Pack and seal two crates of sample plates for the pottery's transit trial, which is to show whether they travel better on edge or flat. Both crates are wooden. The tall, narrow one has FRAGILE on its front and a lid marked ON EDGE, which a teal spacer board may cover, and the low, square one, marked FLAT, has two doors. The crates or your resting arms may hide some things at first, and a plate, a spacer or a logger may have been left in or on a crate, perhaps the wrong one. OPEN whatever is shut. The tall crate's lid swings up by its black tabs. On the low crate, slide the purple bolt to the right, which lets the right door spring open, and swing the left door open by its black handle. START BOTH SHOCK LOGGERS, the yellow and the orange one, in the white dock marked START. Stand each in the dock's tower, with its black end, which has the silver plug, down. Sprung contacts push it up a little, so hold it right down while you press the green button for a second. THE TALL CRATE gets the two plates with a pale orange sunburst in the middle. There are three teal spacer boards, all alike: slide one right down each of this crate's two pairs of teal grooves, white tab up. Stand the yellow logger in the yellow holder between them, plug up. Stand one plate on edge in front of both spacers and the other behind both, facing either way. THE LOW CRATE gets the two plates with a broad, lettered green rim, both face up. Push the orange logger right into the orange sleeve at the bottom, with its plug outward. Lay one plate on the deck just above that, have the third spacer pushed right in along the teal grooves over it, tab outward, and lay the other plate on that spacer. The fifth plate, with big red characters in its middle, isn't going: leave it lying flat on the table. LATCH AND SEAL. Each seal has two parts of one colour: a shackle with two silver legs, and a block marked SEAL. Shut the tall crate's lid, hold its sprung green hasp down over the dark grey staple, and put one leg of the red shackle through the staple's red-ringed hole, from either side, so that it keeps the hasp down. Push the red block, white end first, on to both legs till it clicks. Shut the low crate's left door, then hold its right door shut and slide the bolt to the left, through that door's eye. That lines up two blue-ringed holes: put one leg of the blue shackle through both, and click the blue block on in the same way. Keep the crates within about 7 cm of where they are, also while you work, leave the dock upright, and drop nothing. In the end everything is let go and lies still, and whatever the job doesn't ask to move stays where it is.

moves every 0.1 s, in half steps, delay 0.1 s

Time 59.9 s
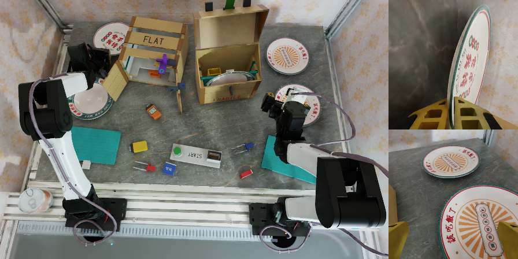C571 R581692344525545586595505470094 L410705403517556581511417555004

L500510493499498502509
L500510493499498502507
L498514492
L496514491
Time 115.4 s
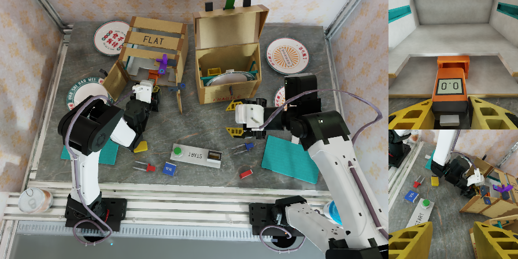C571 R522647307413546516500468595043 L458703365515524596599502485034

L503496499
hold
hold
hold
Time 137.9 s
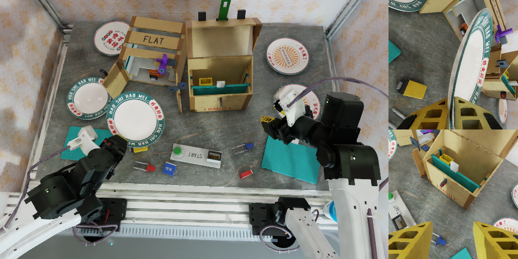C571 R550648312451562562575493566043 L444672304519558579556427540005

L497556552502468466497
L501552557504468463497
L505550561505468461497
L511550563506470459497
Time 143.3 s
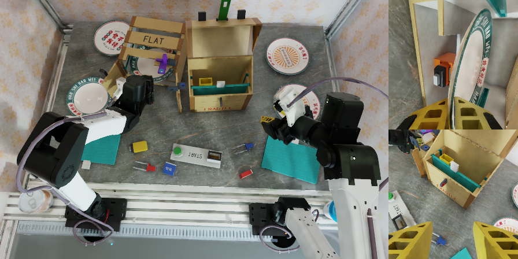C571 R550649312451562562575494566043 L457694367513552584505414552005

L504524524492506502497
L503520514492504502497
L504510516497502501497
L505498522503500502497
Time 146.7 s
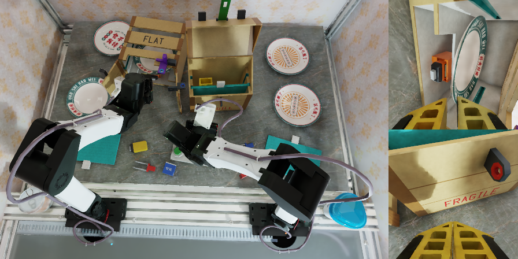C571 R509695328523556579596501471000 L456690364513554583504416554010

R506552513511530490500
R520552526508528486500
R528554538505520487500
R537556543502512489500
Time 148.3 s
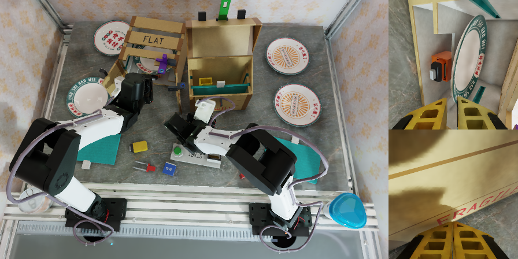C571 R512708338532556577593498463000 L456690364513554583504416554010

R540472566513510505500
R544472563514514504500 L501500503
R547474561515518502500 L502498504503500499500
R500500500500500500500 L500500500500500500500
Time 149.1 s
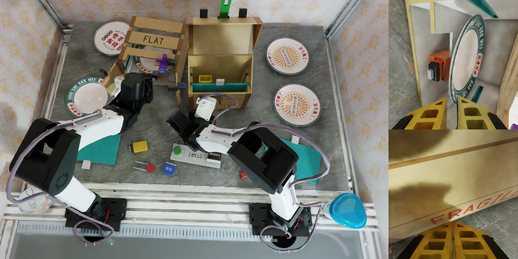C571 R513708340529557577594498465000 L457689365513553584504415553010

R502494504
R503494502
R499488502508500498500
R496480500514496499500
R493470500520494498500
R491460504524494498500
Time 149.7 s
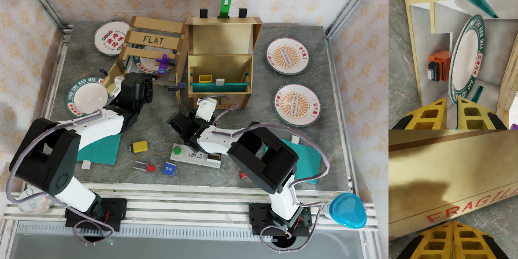C571 R513709339529557577594499466000 L457689365513553584504415553010

R487458506524494498500
R489452507527496498500
R497448505533496496500
R501444505535496496500
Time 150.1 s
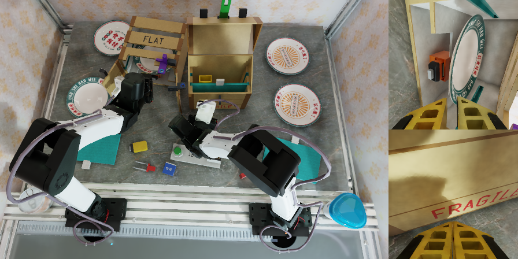C571 R512707338525551582596500471000 L457689365513553584504415553010

R500448504533498496500
R500450507530500497500
R505454503528502496500
R508460510523504497500
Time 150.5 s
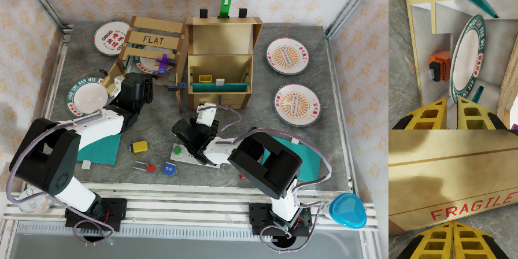C571 R513705338524542588597500474000 L457689364513553584504415553010

R509460517519508500500
R505460526518510501500
R508464530517512503500
R507466527515512502500
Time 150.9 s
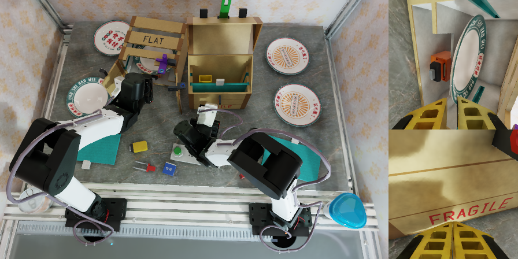C571 R514703338524538590597500474000 L457689364513553584504415553010

R510472530513512501500
R510480530512512500500
R511486532512512500500
R513492533510510499500
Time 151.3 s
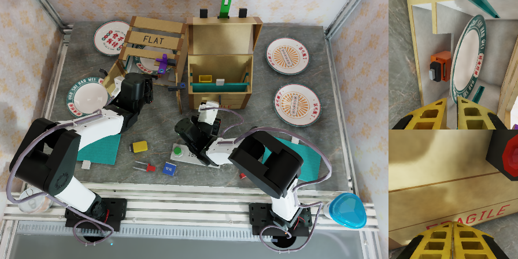C571 R515702340526536590596501472000 L457689364513553584504415553010

R508498533507506500500
R506500541506504501500
R510500546505504503500
R513500552506504506500
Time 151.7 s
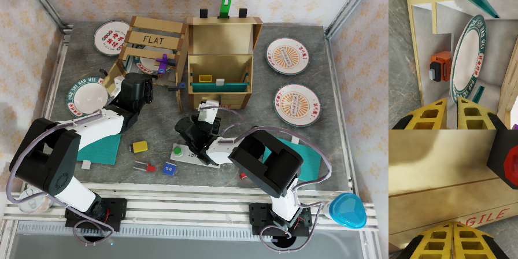C571 R516701341526535590596498473000 L457689364513553584504415553010

R517500557508506507500
R521500562507506509500
R500500500500500500500
R500500500500500500500
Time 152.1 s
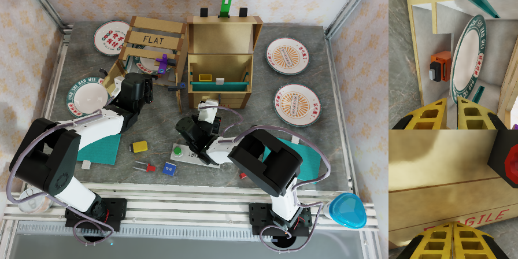C571 R516702341526535590596496474000 L457689364513553584504415553010

hold
R494498499
R498502508
R500504516
R500504516
R499496518505502503500
R500488519509504505500
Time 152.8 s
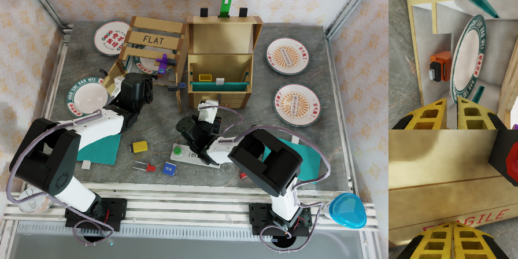C571 R516702341525535590597496474000 L457689364513553584504415553010

R502482520510506506500
R503476523511506509500
R506468525514508511500
R507462527516510512500
R508458530518512513500
R511452532520514517500
R513448536522516518500
R517454541521516515500
R520460545521516512500
R520460545521516512500
R518464551519514511500
R519470558516512512500
R519470558516512512500
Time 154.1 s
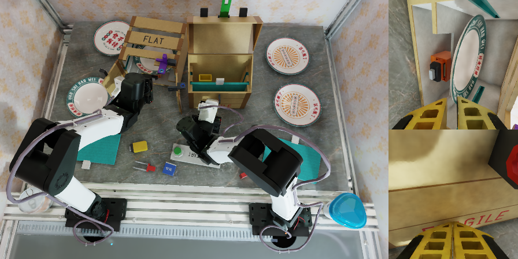C571 R516702341525535590597495475000 L457689364513553584504415553010

R521470562518512513500
R524472566518514513500
R526472569518514513500
R527472572516516512500
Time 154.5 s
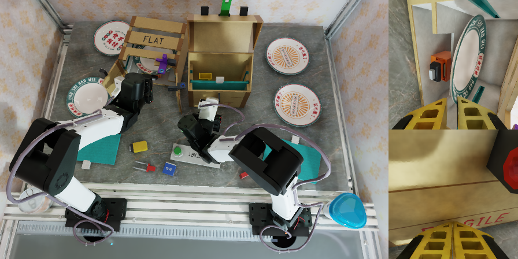C571 R516702343524535590597496476000 L457689364513553584504415553010

R500500500500500500500
R500500500500500500500
R500502488
R502500492
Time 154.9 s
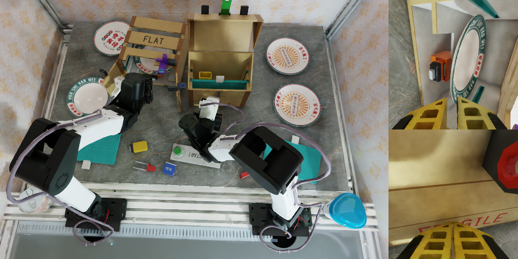C571 R517702344524535590597495476000 L457689364513553584504415553010

R500498493
R500496496
R500496496
R497494466500502500500 L490498473496506511500
R494490436497500498500 L483498448494512522500
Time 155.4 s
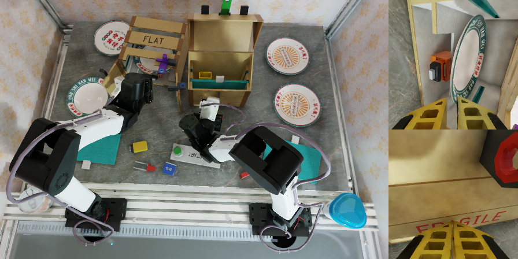C571 R517702343524536590597495476000 L457690364513553584505416553010

R497488440 L481498446494512522500
R509468447496504495500 L479488434496516526500
R523456453493508491500 L476484427497520528500
R532454454491508488500 L473488421496520530500
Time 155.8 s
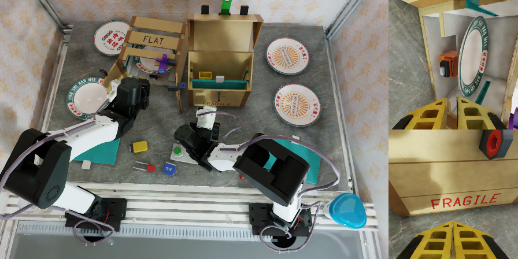C571 R514700334521539590598495480000 L454688357512556582516418554010

R551466447483506490514 L472488422495522532500
R568484438473504491506 L474496423492524533500
R581498435466504491500 L475504422489526533500
R580504436457500498504 L468512418487528534507
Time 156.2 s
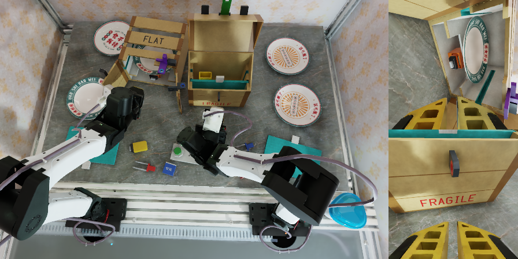C571 R520692327522544587597494478006 L450684346513558580533421552010

R582508437452498502510 L463516415486530536507
R576512448456500499506 L464520427485526533505
R579512450452498502516 L461524425482528534509
R579512450450494502516 L458528423481532535509
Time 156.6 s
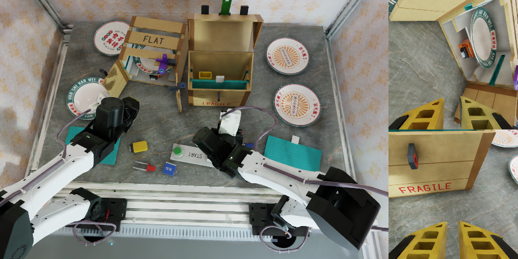C571 R530689320520558579598494480016 L446683336515563577551429548018

R568514457455494501508 L461530432482526529505
R561498464456486504500 L463530429482530529508
R554488469451478508500 L461530425483534532508
R568478473453482512500 L456532422483538532512
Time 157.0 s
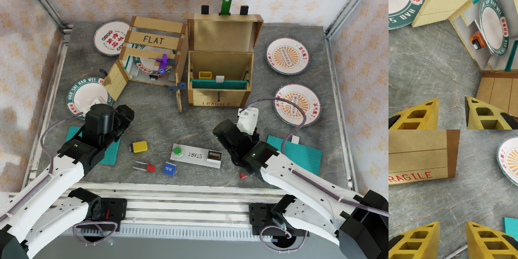C571 R542687316516572567598496481027 L441683327515568571566439544029

R566466476461486514500 L458532423484540530508
R546470478469486512500 L468534437485536526500
R538474479477490512500 L468540432482540526509
R538472483481494512500 L465542426484546527509
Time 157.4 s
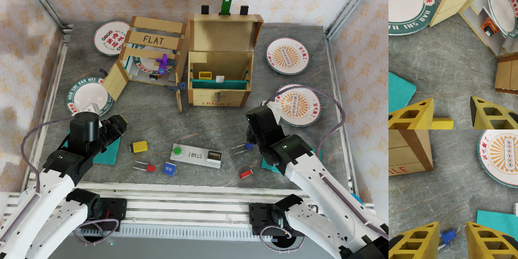C571 R554683314511583555598500480027 L435685319517573566580451534040

R524474491488494509500 L458542419486550527508
R507476497494494506500 L458544414488556528500
R491482499497490505500 L460546411491558527500
R490484501498492503500 L463548410493562526500
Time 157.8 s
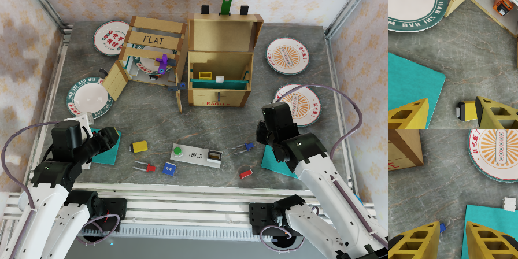C571 R559682312509587549598501480027 L426688310517577561591463521049

R491482504500494504500 L485540428494550517500
R492480505501496503500 L488536430499550518500
R494484506 L487532429505552519500
R497490505 L483530436503540514500
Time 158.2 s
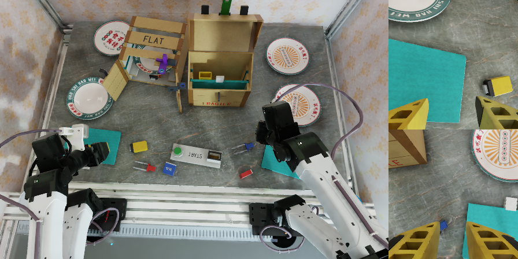C571 R558680312507587549598502482027 L418691301517579558597476503049

L484528437504538516500
L496526441506540517500
L503522455505530510500
L521516473503528502500
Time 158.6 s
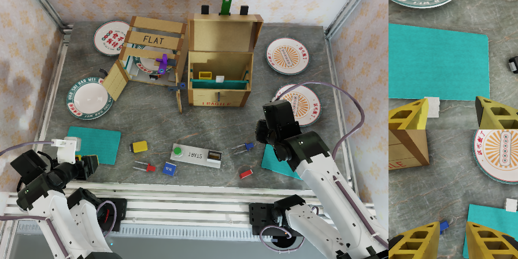C571 R558679312506587549598503483027 L409695293511580558599490495049

L538510488503526495500
L533508492502516489500
L528508491498508487500
L527508490499504486500
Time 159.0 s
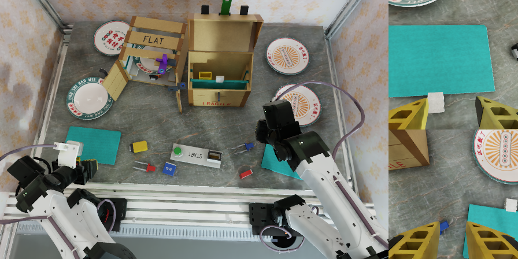C571 R558679312506587549598503483027 L410695291513580559599495485049

L523508493498502487500
L516506496499500490500
L507502497499498495500
hold
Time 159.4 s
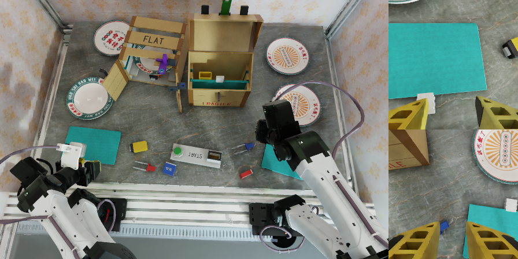C571 R558679312506587549598503483027 L412696291518579558598491483049

hold
hold
hold
hold
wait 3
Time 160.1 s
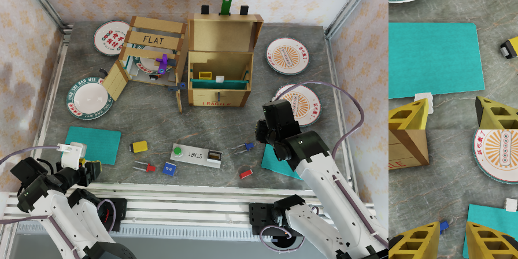C571 R558680312506587549598502483027 L413696290519579558598490483049

hold
L475510506504496509500
L453518512506494517500
L456520511504496516500
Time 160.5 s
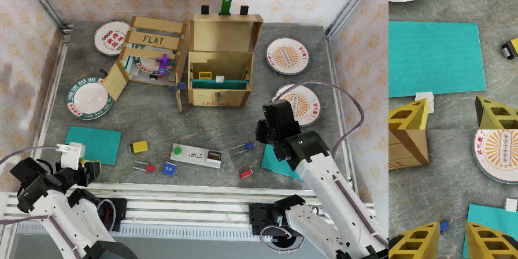C571 R558680312506587549598502483027 L412697290517579558598489486049

L453524512505500522500
L453526512506502525500
L453528509504500524500
L466528505507504520500
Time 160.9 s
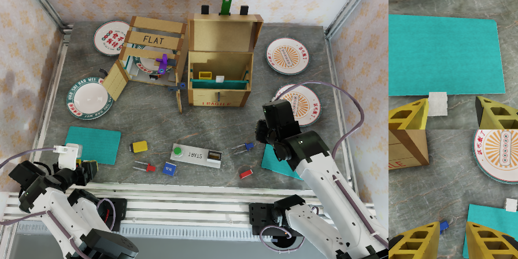C571 R558680312506587549598502483027 L407701291512579560599493490049

L475524503506506517500
L484520504507506516500
L488516504504508512500
L489514503504506512500
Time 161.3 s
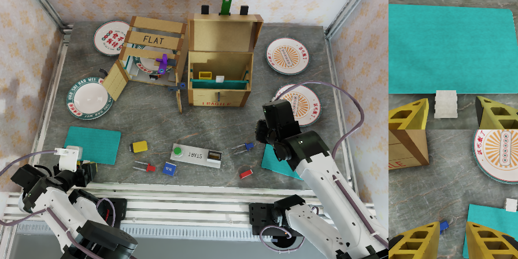C571 R558680312506587549598502483027 L405705291509579560599496490049

L488514500503506511500
L491516499503506511500
L492516498501506510500
L493512500502506508500
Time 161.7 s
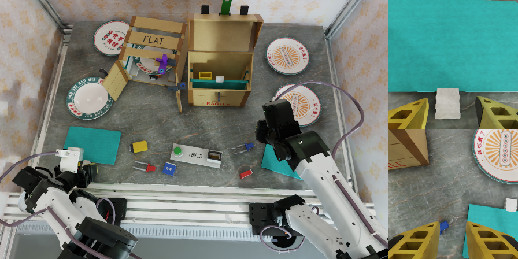C571 R558680312506587549598502483027 L404707290508579560599498490049

L492506502502506508500
L493502503502506508500
L493502503502506508500
L493500503502504508500
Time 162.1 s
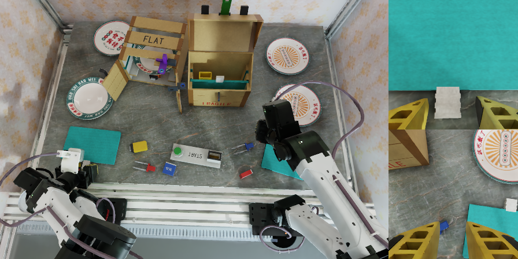C571 R558680312506587549598502483027 L404708290508580560599498490049

L493500503502504508500
L495500504503504507500
L496500502501504505500
hold
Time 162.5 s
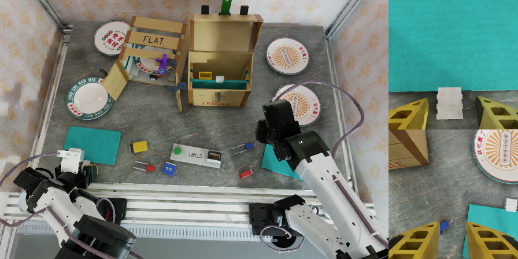C571 R558680312506587549598502483027 L404708290507579560599500489049

hold
hold
hold
L500504500499496497500
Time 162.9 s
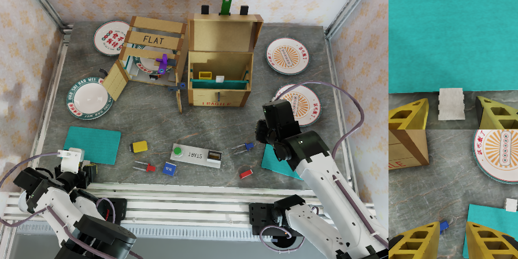C571 R558680312506587549598502483027 L403708290506579561599501488049

L500508500499494495500
L500508500499494495460
L500506500499494495460
L501506498498494496469
L501504498498494496476
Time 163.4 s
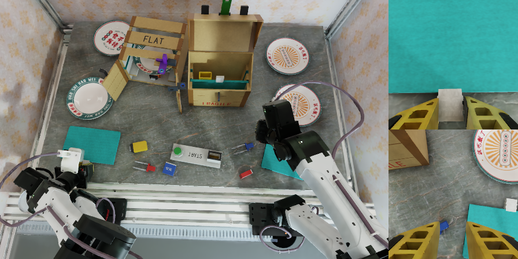C571 R558680312506587549598502483027 L403709290506579561599502488026

L502504497498494496476
L502504497498496496476
L507480497492498498490
L510454495488502497490
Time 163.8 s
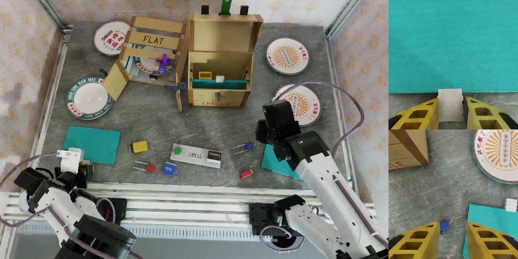C571 R558680312506587549598502483027 L403709290505579562599501489026

L508456495489502498490
L503464495492498498490
L503484495495496497490
L503486495
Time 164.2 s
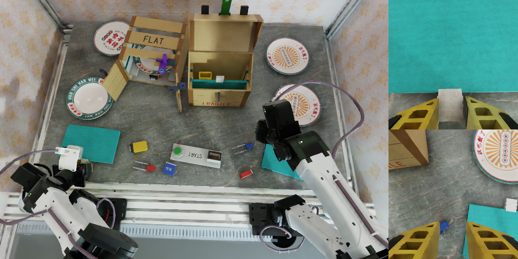C571 R558680312506587549598502483027 L404705290506581559599501488026

L498486499
L497484501
L496484502
L495486504
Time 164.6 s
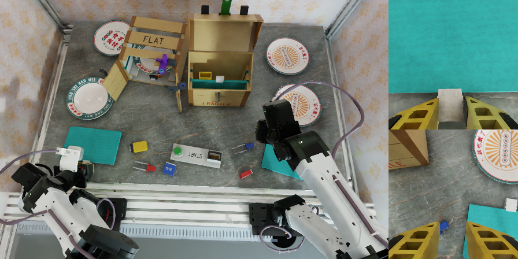C571 R558680312506587549598502483027 L405704290507582557599499489026

L496494502
hold
hold
hold
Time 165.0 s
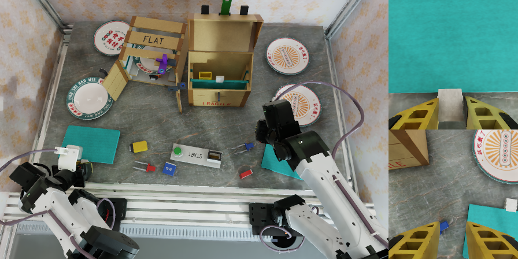C571 R558680312506587549598502483027 L404703290506582558599500489026

hold
L500480523500494500490
L500462547502488501490
L519432570504482500490
L529414580507470500490
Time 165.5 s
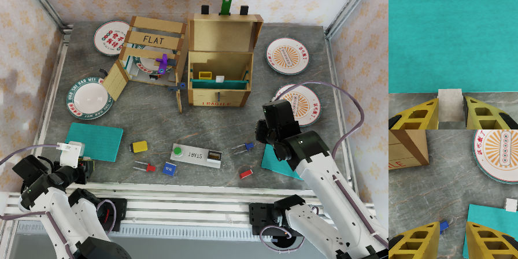C571 R558680312506587549598502483027 L407700293509583556599499486026

L541420560506472494490
L542436535503472490490
L541452513501474487490
L526470504501478491490
